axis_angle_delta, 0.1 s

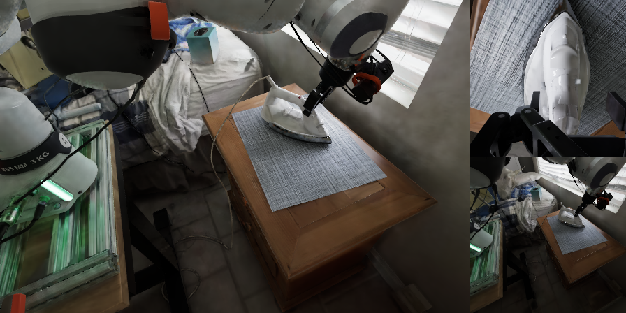R 672 -47 120, -15 31 -94, -92 -39 2, 70. Camera 281 -499 561, 18 65 -73, 91 -40 -13

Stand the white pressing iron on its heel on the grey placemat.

position: 0.3 1.4 -3.0; rotation: 0.20 -0.53 -0.82 2.4; gripper: 7.0
